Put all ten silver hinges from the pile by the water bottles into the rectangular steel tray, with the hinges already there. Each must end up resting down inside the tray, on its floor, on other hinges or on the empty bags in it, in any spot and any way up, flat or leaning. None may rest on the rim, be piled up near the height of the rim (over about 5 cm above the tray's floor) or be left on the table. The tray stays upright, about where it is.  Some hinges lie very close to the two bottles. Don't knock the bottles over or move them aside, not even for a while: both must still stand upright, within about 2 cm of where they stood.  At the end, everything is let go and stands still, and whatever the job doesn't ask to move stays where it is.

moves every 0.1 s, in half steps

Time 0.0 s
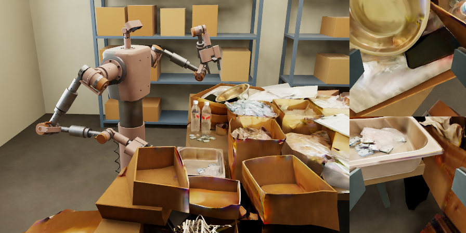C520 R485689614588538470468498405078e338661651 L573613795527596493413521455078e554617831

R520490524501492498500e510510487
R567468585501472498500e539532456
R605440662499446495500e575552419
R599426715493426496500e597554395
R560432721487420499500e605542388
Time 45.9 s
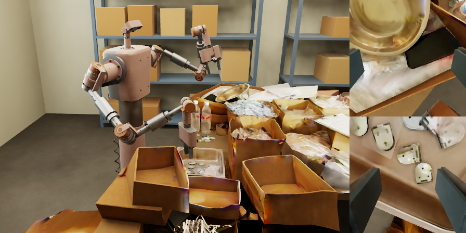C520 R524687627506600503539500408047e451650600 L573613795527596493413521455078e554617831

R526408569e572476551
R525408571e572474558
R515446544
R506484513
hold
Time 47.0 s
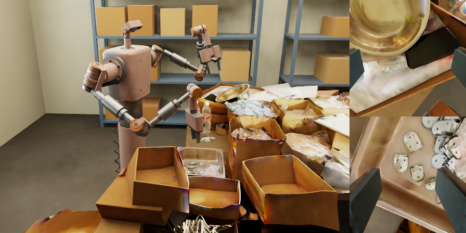C520 R535677647510599505539500408047e465647613 L573613795527596493413521455078e554617831

R580574673507500485500e529526606
R576576698508498484500e525524621
R564570714510496480500e518522628
R548560718508494479500e508518629
R534546710508494479500e502510623
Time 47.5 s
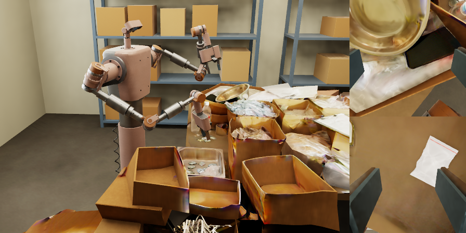C520 R554695697527595512539500408047e471652644 L573613795527596493413521455078e554617831

R521532686509492482500e497504606
R509520643507492485500e495502581
R501510587503496490500e496500549
R498502534e499500518
R500500507
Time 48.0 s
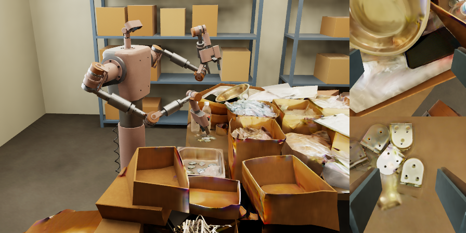C520 R556700729537591518543500410047e470653662 L573613795527596493413521455078e554617831

hold
hold
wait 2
R503520499
R505542496
R505550496
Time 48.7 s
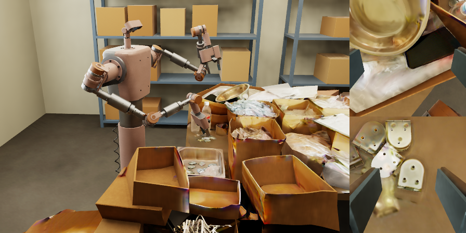C520 R557705728537591518543500410047e469654662 L573613795527596493413521455078e554617831

R504550498
R501542498e501502491
R498536499e502500489
R499524497
R498514499
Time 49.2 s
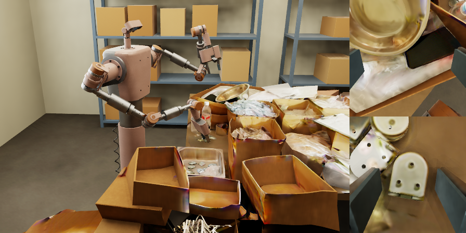C520 R558714728537591518543500410047e468655661 L573613795527596493413521455078e554617831

R505506503
R510504506
R509502505500500500460
R502502501500500500460
R500500500502500501467
